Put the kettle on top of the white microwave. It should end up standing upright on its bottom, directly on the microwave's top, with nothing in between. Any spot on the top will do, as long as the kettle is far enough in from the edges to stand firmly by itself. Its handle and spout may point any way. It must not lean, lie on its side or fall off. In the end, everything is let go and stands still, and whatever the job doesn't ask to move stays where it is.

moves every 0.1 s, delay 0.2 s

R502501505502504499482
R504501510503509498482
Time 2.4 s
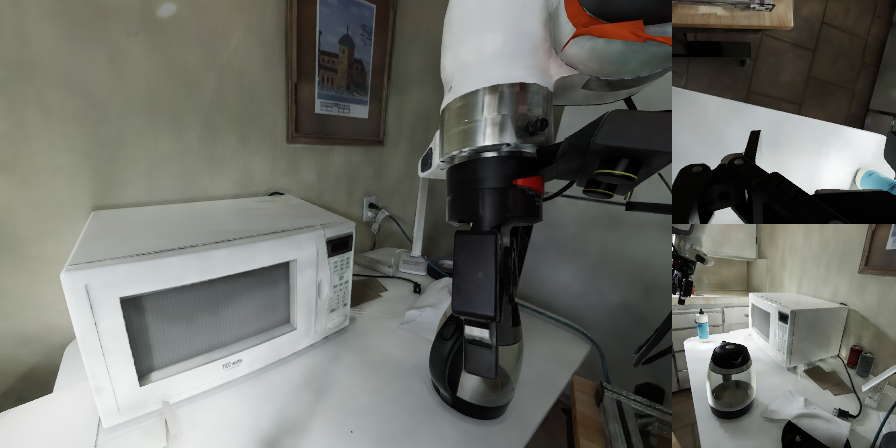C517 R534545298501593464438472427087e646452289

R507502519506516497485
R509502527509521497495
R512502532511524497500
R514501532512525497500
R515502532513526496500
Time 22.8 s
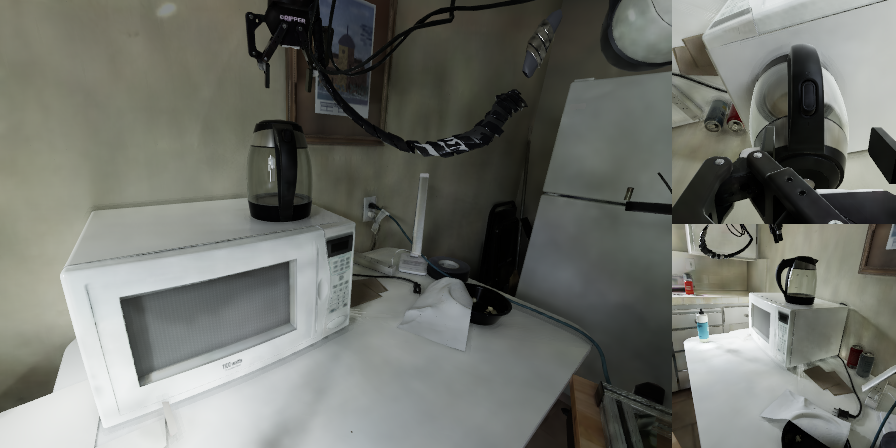C517 R477480390490595530405500468071e587459328

hold
hold
hold
hold
hold
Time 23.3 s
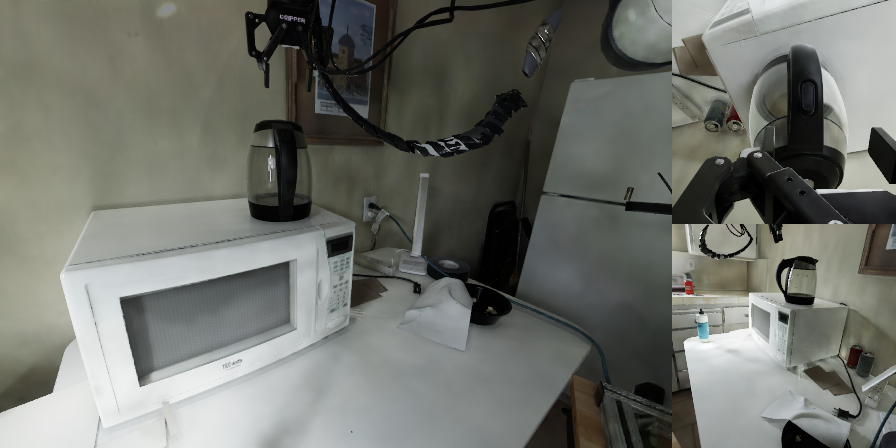C517 R476480390490595530405500468071e587459328

hold
hold
hold
hold
hold
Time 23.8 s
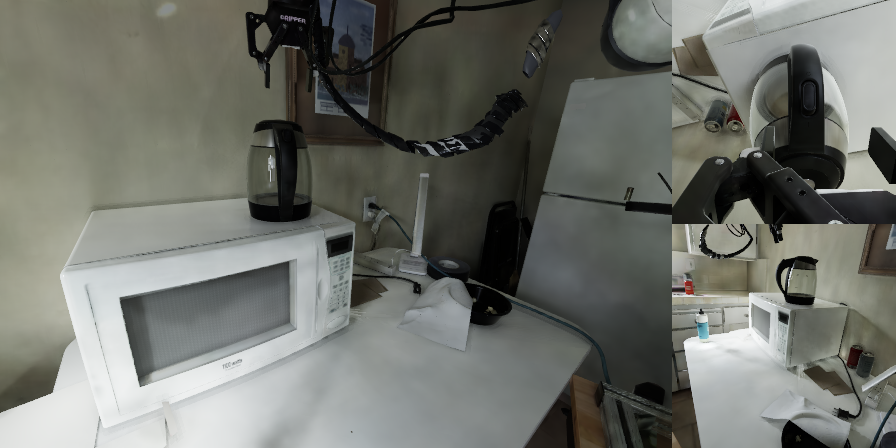C517 R477480390490595529405500468071e587459328

done
